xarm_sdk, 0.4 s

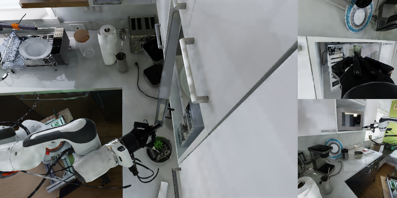R 532 -421 563, 98 6 -18, -6 100 0, 0. Camera 358 -620 1315, 25 39 -89, 85 -52 1
arm.set_servo_cartesian([532.0, -421.4, 563.2, 178.5, 79.9, -178.2])
arm.set_gripper_position(0)

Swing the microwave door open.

arm.set_servo_cartesian([506.0, -398.0, 562.3, 178.9, 80.0, -174.1])
arm.set_gripper_position(4)
